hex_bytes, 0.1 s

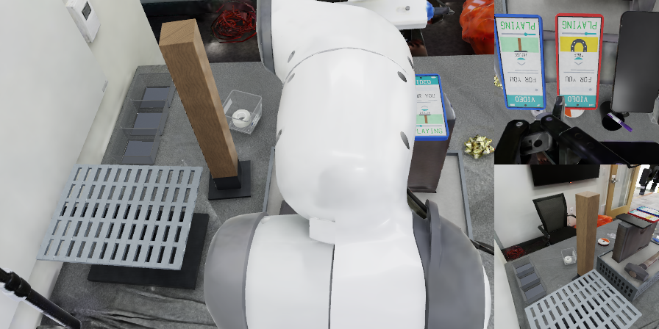R 104 587 611, 0 100 2, -99 0 12, 88. Camera 1066, -13 81 57, 99 16 0

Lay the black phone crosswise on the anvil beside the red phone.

7FD8088068087FD7F6000
